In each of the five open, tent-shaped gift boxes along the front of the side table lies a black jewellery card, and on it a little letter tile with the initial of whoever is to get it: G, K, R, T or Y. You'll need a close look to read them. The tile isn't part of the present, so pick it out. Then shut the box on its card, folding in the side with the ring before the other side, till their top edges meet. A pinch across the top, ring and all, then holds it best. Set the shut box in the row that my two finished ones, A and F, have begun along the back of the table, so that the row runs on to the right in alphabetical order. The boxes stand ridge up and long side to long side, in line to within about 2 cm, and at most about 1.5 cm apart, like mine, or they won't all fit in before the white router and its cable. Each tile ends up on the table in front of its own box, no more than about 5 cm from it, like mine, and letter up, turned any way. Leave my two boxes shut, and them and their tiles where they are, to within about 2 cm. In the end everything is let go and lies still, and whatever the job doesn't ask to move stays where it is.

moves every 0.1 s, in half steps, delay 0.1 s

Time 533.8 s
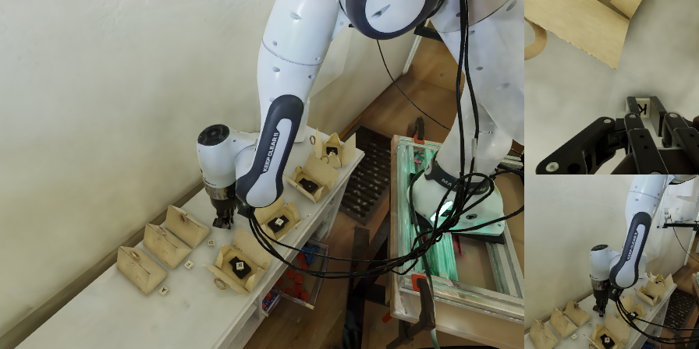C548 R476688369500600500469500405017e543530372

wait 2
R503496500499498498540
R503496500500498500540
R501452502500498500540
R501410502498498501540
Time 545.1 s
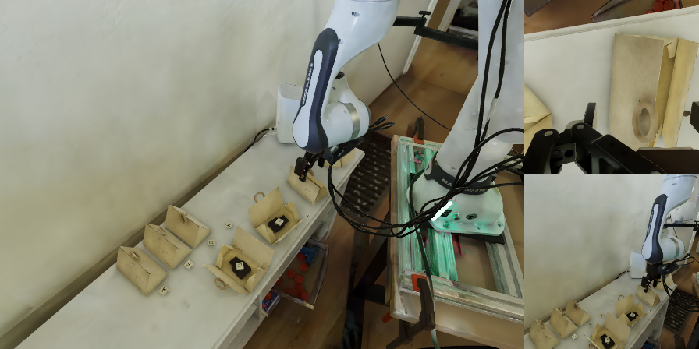C548 R541675407500600500427500432088e566508388

hold
R504502499
R504502499
R504502499
R504502499
R504502499
R503502500
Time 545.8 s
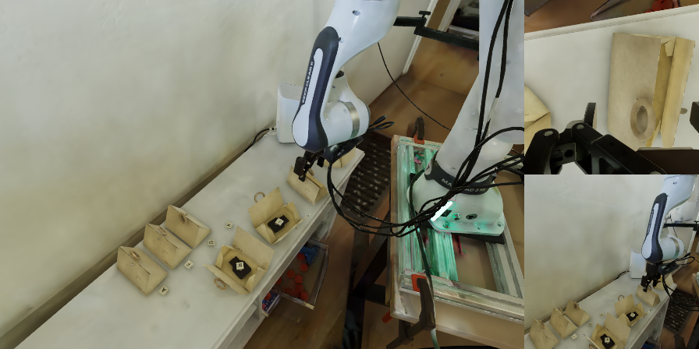C548 R541675407499600500427499432088e566507388

hold
hold
hold
R501498502502508499460
R501496502502516499460
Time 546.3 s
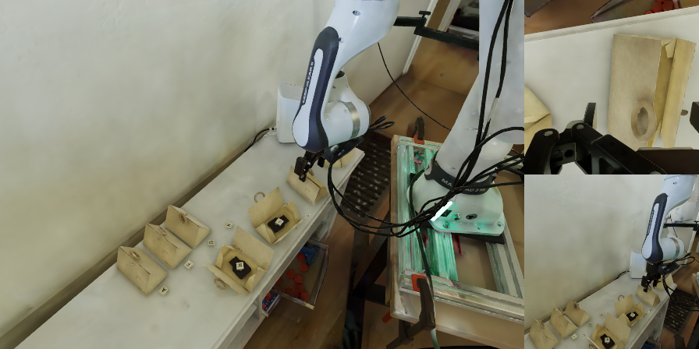C548 R541675407500600500427500432087e566507388

R500496500500514500460
R495496496500510500460
R495496496498508501460
R494496495498506501460
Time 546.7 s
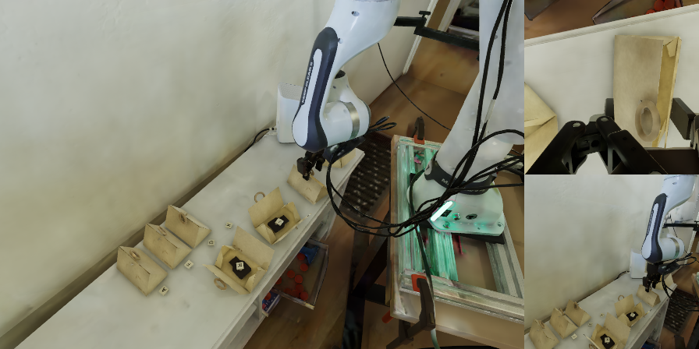C548 R542675408500600500424500435053e566507387

R494496495498506501460
R494496495498506501461
R494496495498504501470
R494496495500502500475
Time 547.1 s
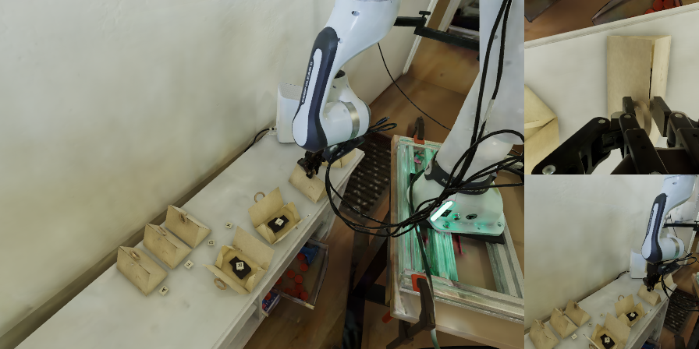C548 R542675408500600500423500436025e566507387

R493498498500502500475
R496498498500500500475
hold
hold
